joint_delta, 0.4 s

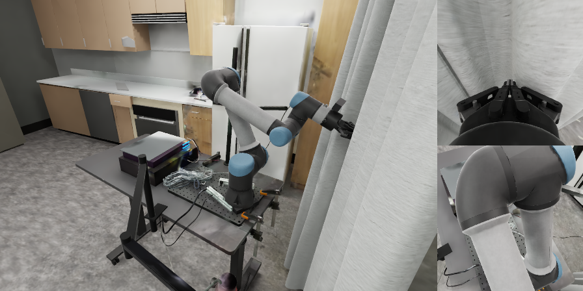R joints -336 -116 139 -180 -92 1, -352 -292 419, -86 -34 -38, -37 93 0, 1. Camera -732 590 785, 76 -48 -44, -54 -84 0

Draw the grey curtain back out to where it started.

R548381446673455517542
